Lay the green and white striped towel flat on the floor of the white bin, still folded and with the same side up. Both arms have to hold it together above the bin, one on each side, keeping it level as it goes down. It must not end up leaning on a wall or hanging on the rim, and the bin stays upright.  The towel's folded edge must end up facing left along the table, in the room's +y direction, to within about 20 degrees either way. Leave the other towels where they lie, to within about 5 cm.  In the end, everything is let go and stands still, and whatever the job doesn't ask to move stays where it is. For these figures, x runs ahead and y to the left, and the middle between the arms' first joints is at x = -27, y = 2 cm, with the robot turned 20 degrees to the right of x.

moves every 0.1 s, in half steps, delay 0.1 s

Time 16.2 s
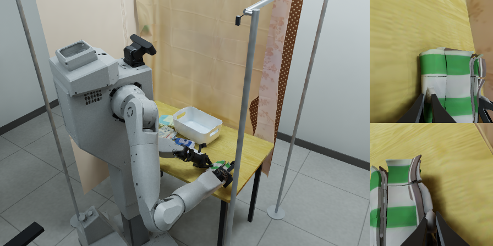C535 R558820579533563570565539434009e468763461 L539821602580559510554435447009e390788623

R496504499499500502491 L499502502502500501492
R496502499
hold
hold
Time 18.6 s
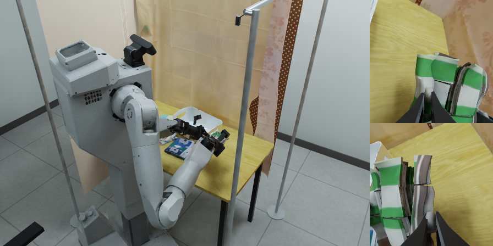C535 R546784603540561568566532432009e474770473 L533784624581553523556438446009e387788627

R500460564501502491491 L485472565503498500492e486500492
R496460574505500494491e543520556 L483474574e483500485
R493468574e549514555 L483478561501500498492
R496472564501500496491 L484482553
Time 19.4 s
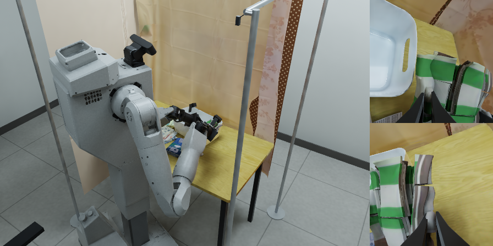C535 R539779629543561566567527431009e484778495 L526780650580555524558441444009e381788628

R500482569502502494491 L481490570502500497492e490498507
R502478566502504494491 L481488570504500498492e494500498
R489480573 L484492563503498500492
R489486573502502497491 L485494561
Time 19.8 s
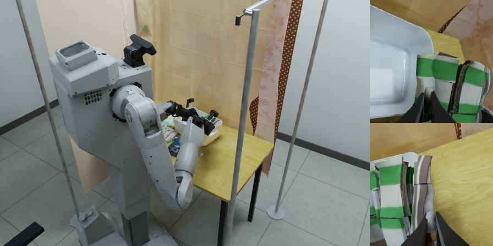C535 R537778641545561565567525431009e486781507 L522779663579556525558442443009e379787630

R492488569 L486492564
R494484570501502496491 L483494571504500501492e497498518
R493482574502502494491 L485494568e498498516
R493486571 L487494562
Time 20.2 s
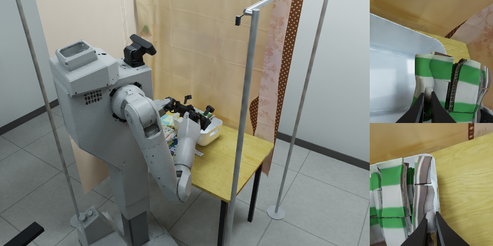C535 R533779654546562564568522430009e484784520 L518780677579556525559444442009e377786634

R491490570502502497491 L487498562501500498492
R495490568e479506574 L485496568
R493490567e476506571 L486494567506498499492
R492486549 L492492541
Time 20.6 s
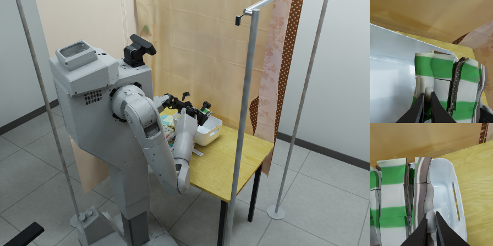C535 R530781666548562562567520429009e483784532 L514781689578557526560445442009e376785639

R496488536 L497494528
R505492531 L498492530e490490535
R507492532e481502536 L494492535e488488541
R503488530e474502536 L494490535504500498492
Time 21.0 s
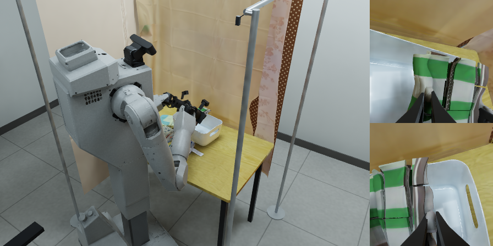C535 R529782672548562562568519429009e479785539 L513783694578557526560446441009e374784643

R494486528 L498490526
R498492520 L500490517
R505496516 L501490516
R508492516e485500521 L500490517
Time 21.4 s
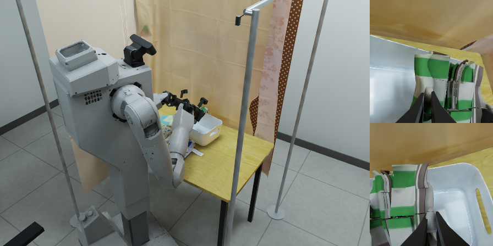C535 R527782676547562563568521429009e475785544 L512783697578557526560446441009e372783647

R507488517e481500523 L500490517501500498492e492490529
R501486518 L501488516e492490529
R503490510 L502486514
R508492503 L505488504
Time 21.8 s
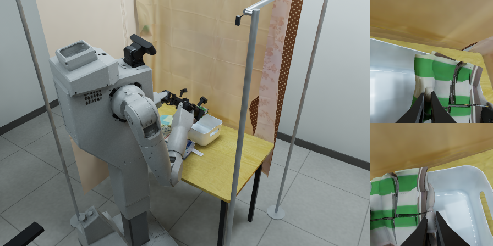C535 R526781679547561564568521430009e473785546 L511783700577558527560447440009e371781650

R510492500 L506490499
R510492500 L506490499
R509492501 L504492501
R504494501 L503492500
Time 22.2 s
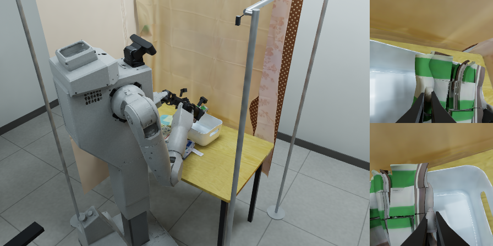C535 R526781679547561564568521430009e473785546 L511783701577557527560446441009e371781651

R502496501 L502496501
L500498500
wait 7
R506520499492498501491 L504522498501500506492
R510540500485494504491 L508542499503500510492
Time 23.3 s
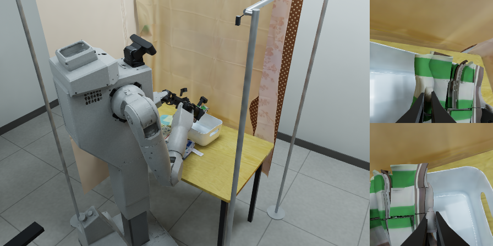C535 R527781679547561563568521430009e474785547 L512782701578557527560447440009e371781651

R507554500481494506491 L506554499503502512492
R504556501481498506491 L499556504502502514492
R499556502481498506491 L499554504502504514492
R495556504483498507491 L498554506503504512492
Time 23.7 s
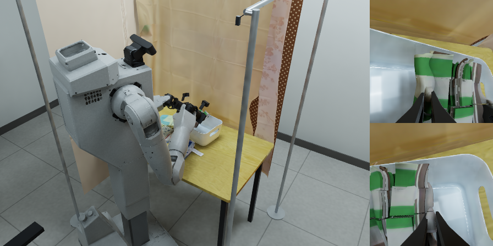C535 R529793678544571555569513429009e475784549 L513793700573563527563453438009e372781651

R495552504483498507491 L498554506503504512492
R496550502483498507491 L499554504502504514492
R498532503491498506491 L499534504501502508492
R499524502492498504491 L500524507501500506492
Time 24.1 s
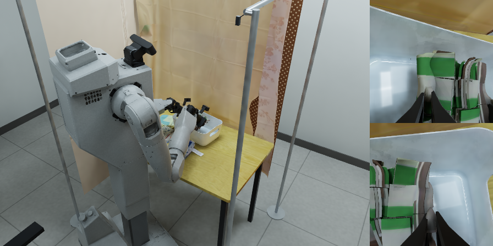C535 R528802679540578548570508429009e475784552 L513804700568568526565459436009e373781653

R500524500490500503491 L498524506501502506492e498492520
R500526500492500504491 L498526506503502507492e498492523
R496520502494500505491 L497520508501500506492
R497516500495498504491 L497514508502500504492
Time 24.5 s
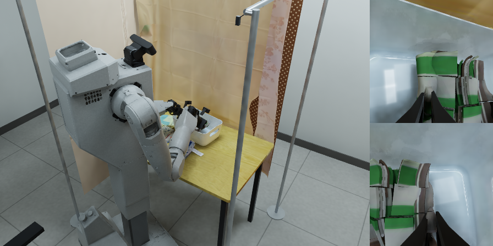C535 R529807678539581544570505428009e475784554 L512808700566570526566462435009e373780655

R498514503 L499514504
R499514502496500502491 L499516504500500503492
R497518500 L499518502
R496518499496500502491e514498498 L499516502499500504492
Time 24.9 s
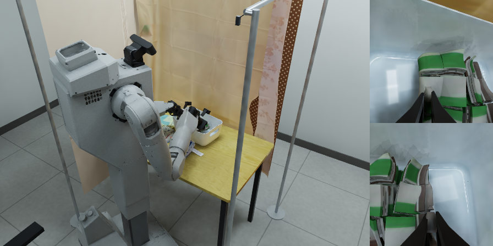C535 R530809678538583541569504428009e475783554 L512810701565571527567463435009e373780656

R496510502e514498498 L500510500e499496512
R498502503 L502504501e499494512
L499500504
L498500506
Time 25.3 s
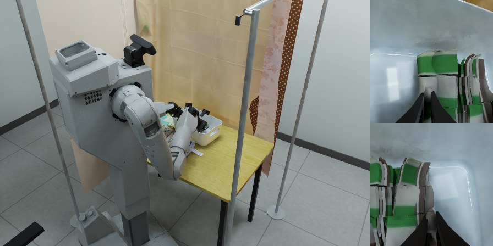C535 R529810679538583541570504428009e476783555 L513812700565572526566464435009e373779657

R498504499 L499500504
L499500504
L498500503
hold
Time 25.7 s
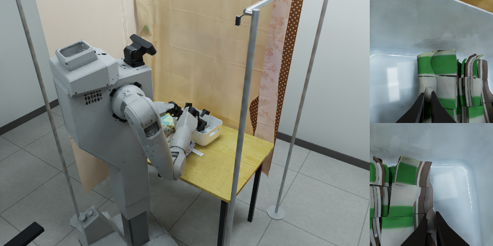C535 R529810679538583541570504428009e476783554 L513812700565572526567464435009e373779657

hold
hold
hold
hold
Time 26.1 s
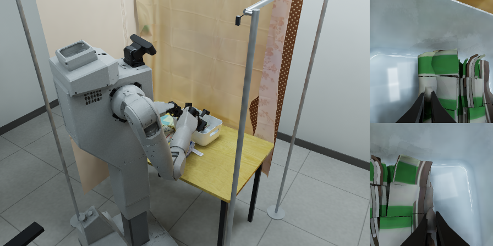C535 R529810679538583541570504428009e476783554 L512812700564572526567464435009e373779657

R500500500500500500518 L500502500500500500519
R500500500500500500518 L500502500500500500518
R500500500500500500516 L500502500500500500515
hold
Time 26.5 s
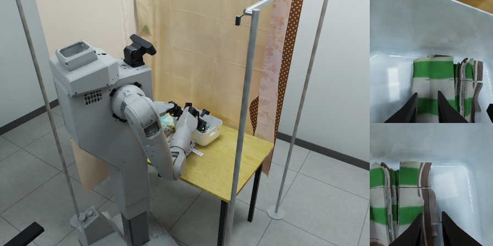C535 R528810679537583541570504429025e476783554 L512812701564572526567464435025e373779657

hold
hold
hold
R506484505504498495500 L506486505504496495500
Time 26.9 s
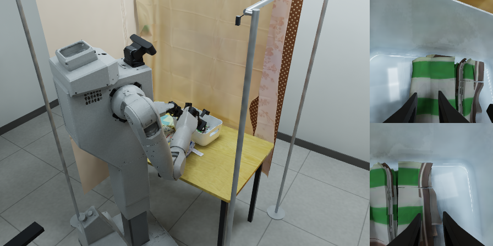C535 R528810679537583541570504429026e477783554 L512812701564572526567464435025e373779657

R512470511505494489500 L511470513507494490500
R522444511509492481500 L512446514509490487500
R526422512512492479500 L509428514511488488500
R525404503512492479500 L506410509512488487500
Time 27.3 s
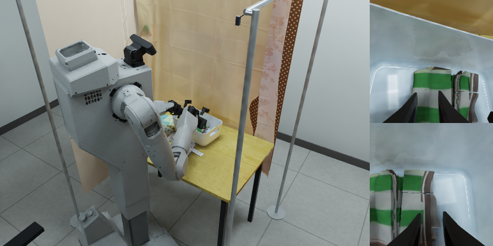C535 R531802681542578547574501432026e481782552 L514803705567565536569464437025e374780656

R521398498511492481500 L501402506511490485500e511512471
R512434497507496487500 L500438503507494490500e510512473
R506472499 L501484491
L502512484
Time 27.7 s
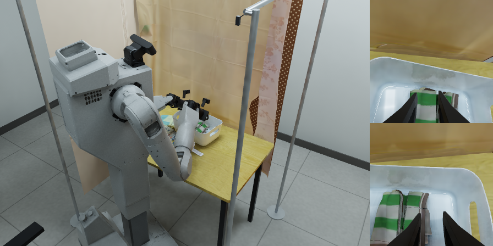C535 R534788681547571553576499435026e486781550 L514789707569558543569462439025e375781653

R498504499 L499508494
R497504500 L500504497
hold
hold
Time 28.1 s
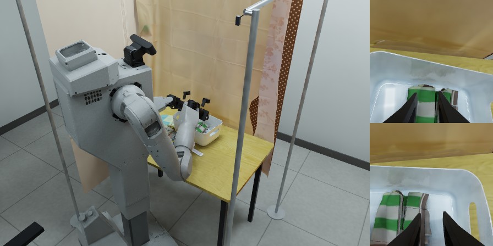C535 R534789681547571553576499435026e486781550 L514789706569558543570462439025e375781653

hold
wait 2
R488512513503488510500
R474524528504476518500
R473534530504470522500
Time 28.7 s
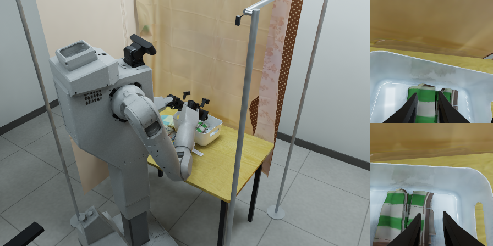C535 R528792684537573558581505442026e489780550 L514790706569558543570462439025e375781653

R490530525505472521500e581470484
R495530521506474519500e593462481
R504530518505474516500
R508534516504474518500
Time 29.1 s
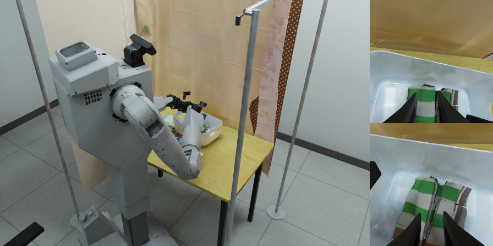C535 R523800689511575565590521461026e502775547 L514790706569558543570462439025e375781653

R504536515505474521500e580452496
R502540514504476518500e580450499
R510538510504478515500
R525518506503490507500
